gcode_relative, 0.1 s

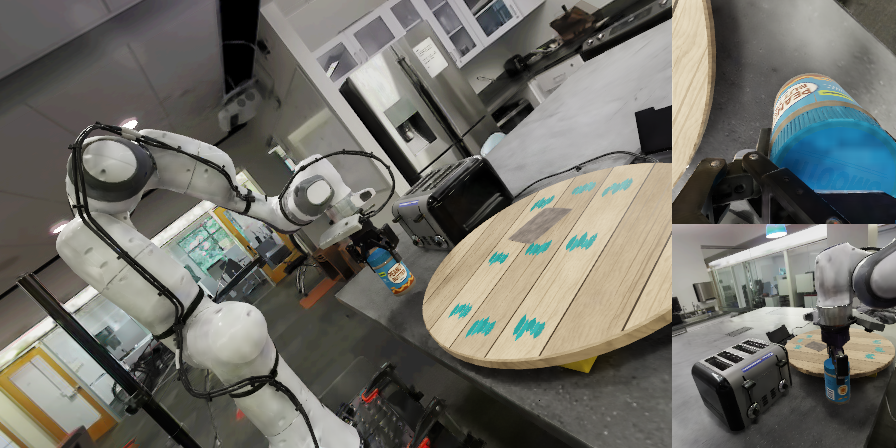R 392 164 127, -2 0 -100, -57 82 1, 76. Camera 112 -680 432, 27 95 -15, 72 -30 -62

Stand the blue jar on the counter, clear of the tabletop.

G91 G1 X-0.1 Y-0.3 Z-5.7 A0.0 B0.0 C0.0 S35.3
